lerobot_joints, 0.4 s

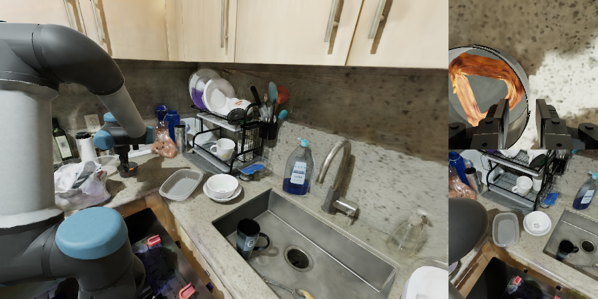R joints -124 -65 113 -146 -88 76, 208 558 64, 5 15 -99, -34 -93 -16, 22. Camera 3 -397 579, 63 66 -42, 73 -68 3
{"j1.pos": -124.5, "j2.pos": -65.2, "j3.pos": 112.9, "j4.pos": -146.4, "j5.pos": -87.5, "j6.pos": 75.7, "grip.pos": 26}

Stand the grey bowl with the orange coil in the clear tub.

{"j1.pos": -124.3, "j2.pos": -63.2, "j3.pos": 113.1, "j4.pos": -148.2, "j5.pos": -87.7, "j6.pos": 75.8, "grip.pos": 26}
